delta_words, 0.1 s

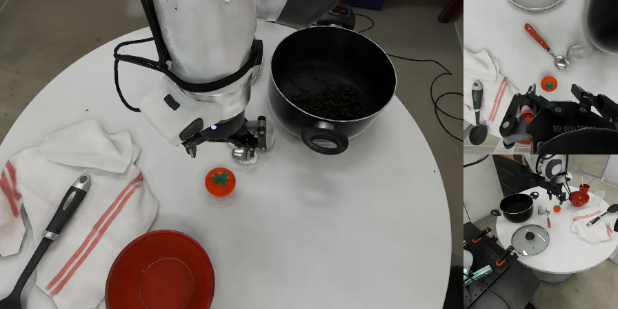R -18 456 228, 1 100 0, 100 -1 -6, 88. Camera 549, 0 89 45, 100 0 0

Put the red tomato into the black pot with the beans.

R down 16 near 5 cw 1
